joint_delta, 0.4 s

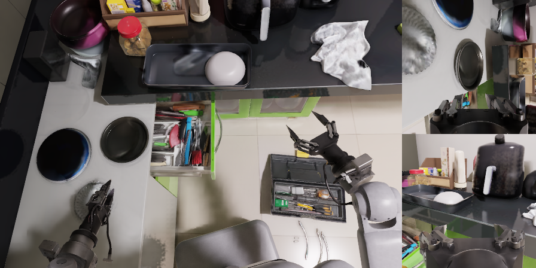R joints -97 65 73 134 36 -34 -25, 423 -340 192, 95 21 -25, 23 -97 3, 88. L joints 73 45 7 -140 165 -6 35, 400 272 141, 79 -30 -53, 49 -20 85, 41. Camera 146 -37 1004, 37 -1 -93, -26 -96 -10

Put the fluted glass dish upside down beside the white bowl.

L558518626487519488668492
